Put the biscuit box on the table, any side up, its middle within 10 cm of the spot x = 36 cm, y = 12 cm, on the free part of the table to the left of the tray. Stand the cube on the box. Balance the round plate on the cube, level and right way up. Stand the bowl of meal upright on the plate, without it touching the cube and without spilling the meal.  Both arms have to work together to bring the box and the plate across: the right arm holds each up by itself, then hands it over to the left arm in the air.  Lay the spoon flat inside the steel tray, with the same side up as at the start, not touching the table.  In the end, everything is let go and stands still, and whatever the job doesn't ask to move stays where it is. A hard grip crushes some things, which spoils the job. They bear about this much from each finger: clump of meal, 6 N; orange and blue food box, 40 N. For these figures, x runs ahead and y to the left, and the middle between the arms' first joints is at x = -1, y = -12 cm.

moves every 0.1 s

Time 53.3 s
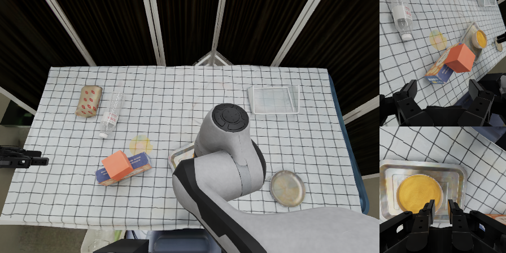C567 R509668287488599493414487451021e559538204 L394648286566574513573442463078e422539201

R545505486500502503500
R549506486499502503500
R540505486500502502500
R542505486500502502500
R543506485500502502500
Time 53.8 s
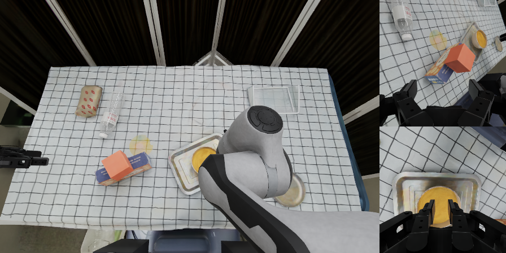C567 R525670286485599492413483453021e563538201 L394648286566574513573442463078e422539201

R548507485500502502500
R540506486
R542506486500501501500
R543506486500501501500
R548507485499501501500
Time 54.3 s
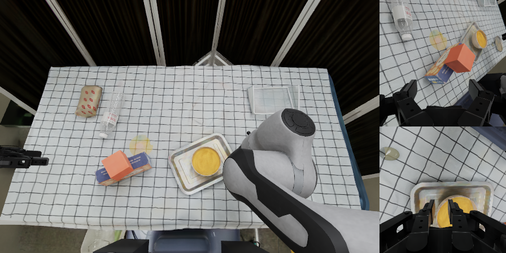C567 R539672286482598492412480456021e566539199 L394648286566574513573442463078e422539201

R540506485
R542506484
R542506484499500501500
R546507483
R537506483
